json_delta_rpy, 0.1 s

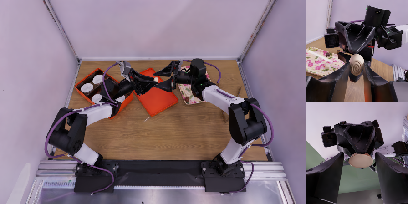R 332 12 303, 18 98 -7, -28 -2 -96, 58. L 322 27 308, 34 -90 27, -92 -26 29, 25. Camera -192 11 952, 53 2 -85, 1 -100 -2

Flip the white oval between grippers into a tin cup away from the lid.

{"right": {"position": {"x": 3.1, "y": -10.2, "z": -2.4}, "rotation": {"roll": 0.0, "pitch": 0.0, "yaw": 0.1}, "grip": 0.68}, "left": {"position": {"x": -2.6, "y": 10.0, "z": -1.1}, "grip": 0.21}}
